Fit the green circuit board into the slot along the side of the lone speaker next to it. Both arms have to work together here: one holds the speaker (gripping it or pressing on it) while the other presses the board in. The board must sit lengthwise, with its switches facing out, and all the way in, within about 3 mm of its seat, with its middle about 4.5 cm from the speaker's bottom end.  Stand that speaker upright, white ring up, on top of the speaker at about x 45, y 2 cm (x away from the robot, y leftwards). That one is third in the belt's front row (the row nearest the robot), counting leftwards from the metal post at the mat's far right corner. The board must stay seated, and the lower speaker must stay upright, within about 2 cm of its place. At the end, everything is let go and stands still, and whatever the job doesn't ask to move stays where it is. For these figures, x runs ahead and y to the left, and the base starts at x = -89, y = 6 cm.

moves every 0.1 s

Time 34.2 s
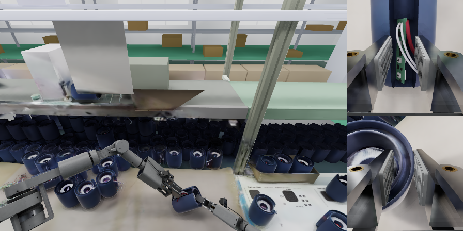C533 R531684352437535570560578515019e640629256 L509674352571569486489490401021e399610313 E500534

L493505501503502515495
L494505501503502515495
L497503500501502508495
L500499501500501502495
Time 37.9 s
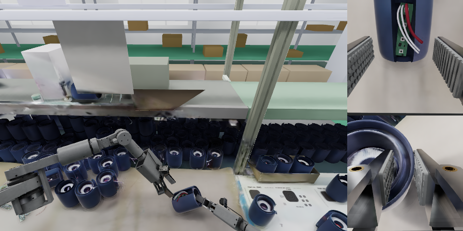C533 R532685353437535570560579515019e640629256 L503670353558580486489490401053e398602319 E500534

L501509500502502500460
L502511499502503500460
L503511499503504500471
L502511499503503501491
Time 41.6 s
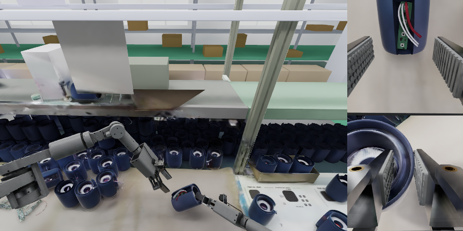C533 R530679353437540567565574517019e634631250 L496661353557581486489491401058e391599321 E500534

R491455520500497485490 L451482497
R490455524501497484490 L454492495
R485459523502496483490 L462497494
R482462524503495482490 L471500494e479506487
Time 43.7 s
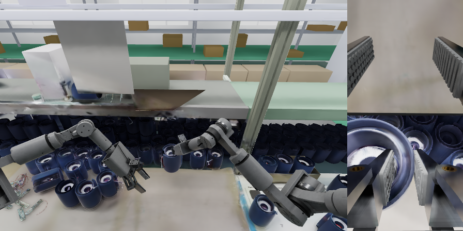C533 R508645392477573564592495539019e585615307 L475658350557581487490490401058e373599314 E500534

R506499541500509500490e493479521
R506497544500509501490e492475524
R507497544500508500490
R506499538500506500490
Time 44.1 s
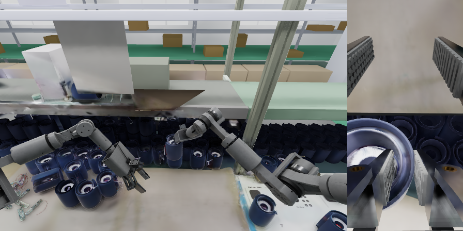C533 R511646408485574566596495528019e581607314 L475658350557581487490490401058e373599314 E500534

R504498536500504500490
R503501529
R503502526e500481514
R502508515e504488510
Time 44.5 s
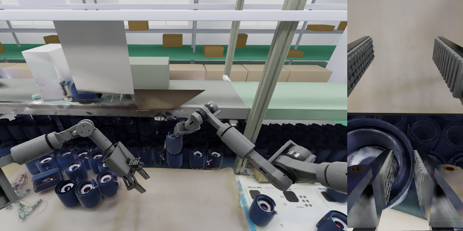C533 R512647422486574566597496525019e578599319 L475658350557581487490490401058e373599314 E500534

R502513507
R501512502
R500509500
R500504500
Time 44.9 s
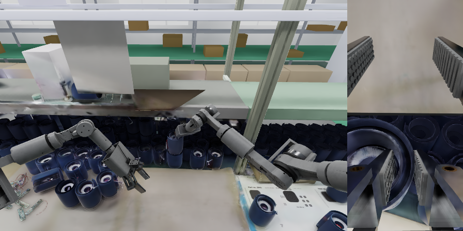C533 R513651423487574566597495524019e578599320 L475658350557581487490490401058e373599314 E500534

hold
hold
hold
R500500500500500500522
R500500500500500500522
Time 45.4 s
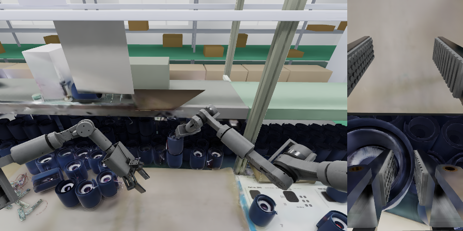C533 R513651423487574566597495524026e578599320 L475658350557581487490490401058e373599314 E500534

R500500500500500500520
R500500500500500500507
hold
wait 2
R501491496
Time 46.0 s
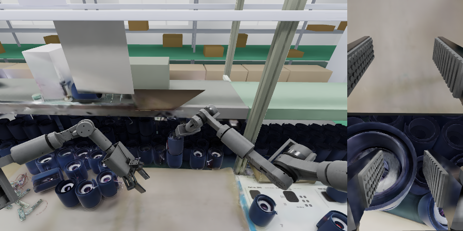C533 R513650423487573567597495524039e579599320 L475658350557581487490490401058e373599314 E500534

R502482492
R503477480
R506475468
R507482460
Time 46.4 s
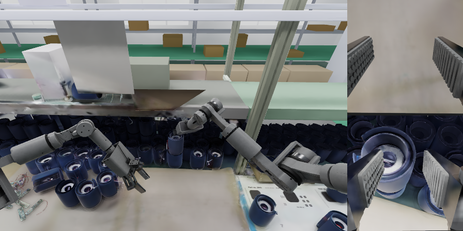C533 R514639413486573567597496524039e583602319 L475658350557581487490490401058e373599314 E500534

R509492456e522517491
R508498459e519515491
R508499465
R506501471
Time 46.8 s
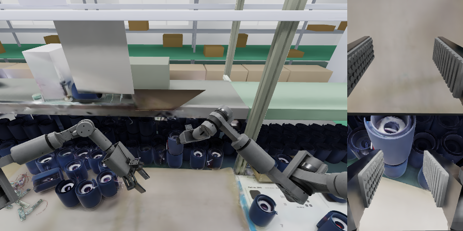C533 R517638396486573567597496524039e589608315 L475658350557581487490490401058e373599314 E500534

R505501477
R502501488
R500501497
hold
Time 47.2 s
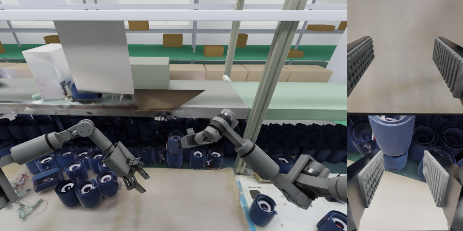C533 R518638391486573567597496525039e591610313 L475658350557581487490490401058e373599314 E500534

hold
hold
hold
hold
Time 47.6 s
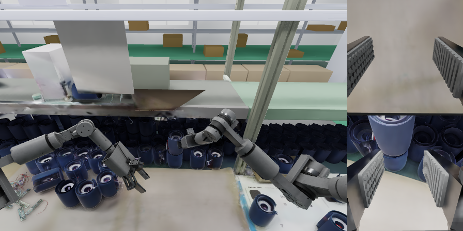C533 R518638391486573567597496525039e591610313 L475658350557581487490490401058e373599314 E500534

hold
hold
hold
hold
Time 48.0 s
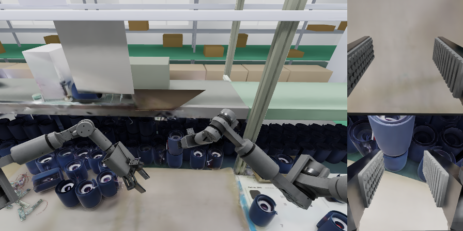C533 R518638391486573567597496525039e591610313 L475658350557581487490490401058e373599314 E500534

hold
hold
hold
hold
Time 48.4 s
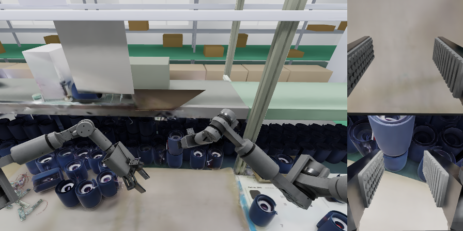C533 R518638391486573567597496525039e591610313 L475658350557581487490490401058e373599314 E500534

done
